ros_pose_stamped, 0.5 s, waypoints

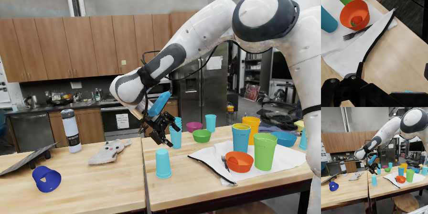R 411 246 187, -22 -64 -74, -68 64 -35, 88. Camera -199 452 489, 94 -23 -24, -26 -96 -8
pose: {position: {x: 0.4114, y: 0.2460, z: 0.1870}, orientation: {x: 0.317, y: -0.876, z: 0.284, w: 0.226}}
gripper: {position: 0.0880}

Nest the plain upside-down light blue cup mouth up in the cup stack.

pose: {position: {x: 0.4421, y: 0.3489, z: 0.1293}, orientation: {x: 0.528, y: -0.685, z: 0.385, w: 0.323}}
